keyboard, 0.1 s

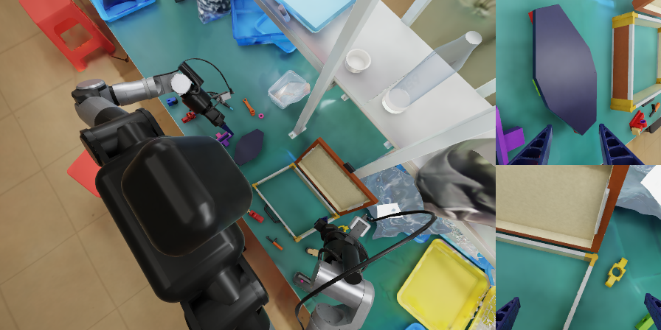R 304 801 -28, 37 81 47, 80 -1 -60, 103. L -76 922 360, 66 65 -38, 36 -72 -59, 41. Camera 1044, 0 97 23, 100 0 0

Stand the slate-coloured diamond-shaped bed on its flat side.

L> a6 f4 w2 k3 q2 j2 x1
